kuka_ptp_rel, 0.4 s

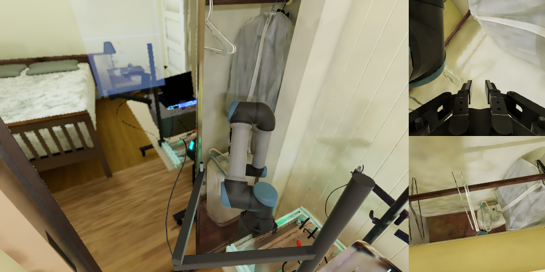R joints -212 -45 137 -323 -79 82, 403 -35 424, 62 -16 76, 60 -54 -60, 22. Camera -454 484 1039, 77 -30 -56, -37 -93 0

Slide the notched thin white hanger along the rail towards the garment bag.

PTP_REL {A1 -6.59, A2 -23.96, A3 -2.98, A4 16.36, A5 8.78, A6 -5.40}
GRIP(22.1)
